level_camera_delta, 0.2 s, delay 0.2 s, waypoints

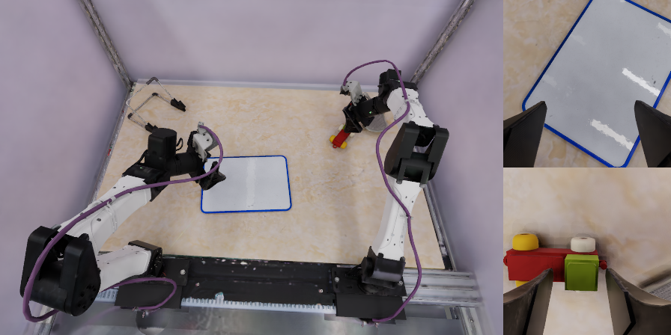R 360 807 631, -47 81 34, 60 2 80, 51. L -111 717 407, 74 49 46, 53 -1 -85, 87. Camera 861, 0 87 49, 100 0 0

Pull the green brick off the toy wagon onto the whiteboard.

R505503498499503499495 L500500500500500500501
